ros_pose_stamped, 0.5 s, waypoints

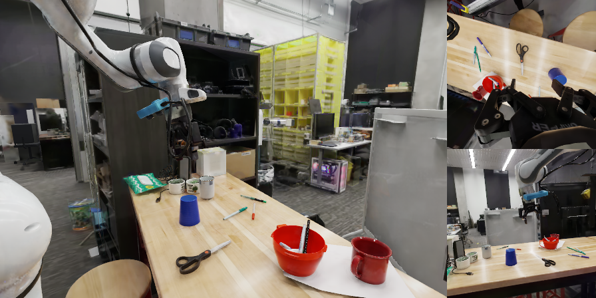R 448 44 279, -2 -20 -98, 29 94 -20, 87. Camera -54 -407 446, 82 53 -20, 54 -84 -1
pose: {position: {x: 0.4475, y: 0.0442, z: 0.2785}, orientation: {x: 0.148, y: 0.984, z: -0.103, w: 0.005}}
gripper: {position: 0.0874}

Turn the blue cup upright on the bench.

pose: {position: {x: 0.5111, y: 0.1964, z: 0.1712}, orientation: {x: 0.330, y: 0.895, z: -0.183, w: 0.238}}
